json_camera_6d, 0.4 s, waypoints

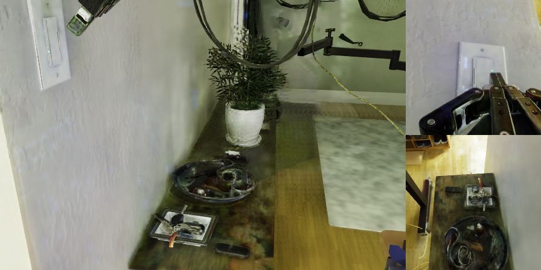R -170 -150 514, -71 66 26, -1 36 -93, 0. Camera 622, 0 -93 -36
{"arm": {"position": [-0.170, -0.150, 0.514], "rotation": [0.708, 0.661, 0.248, -0.010, 0.361, -0.933], "gripper": 0.000}}

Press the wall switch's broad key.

{"arm": {"position": [-0.192, -0.150, 0.520], "rotation": [0.703, 0.666, 0.248, -0.009, 0.357, -0.934], "gripper": 0.000}}
